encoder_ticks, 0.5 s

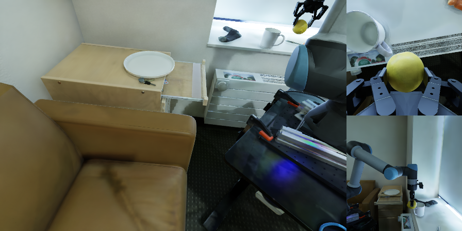R joints -251 -68 94 -117 -90 -12, 327 -534 202, 0 1 -100, -86 -51 0, 57. Camera 121 629 469, 47 -51 -72, -69 -72 6
-806,1279,3122,721,1024,1915,57

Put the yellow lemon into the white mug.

-763,1300,3089,732,1024,1920,18
